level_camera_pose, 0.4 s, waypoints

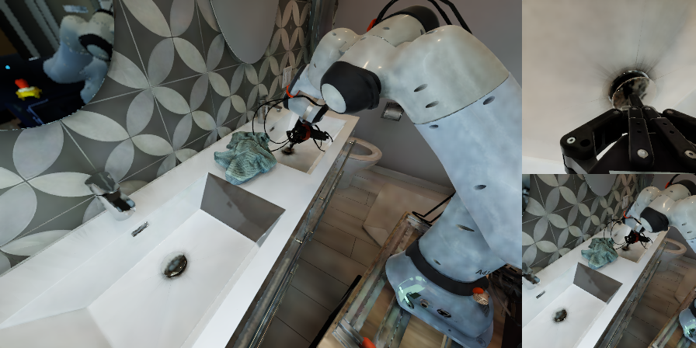R 166 532 871, -31 93 20, -95 -28 -15, 0. Camera 446, 0 65 76, 100 0 0
R541633468469593520405472485000

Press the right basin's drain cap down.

R540635469469593520405472485000
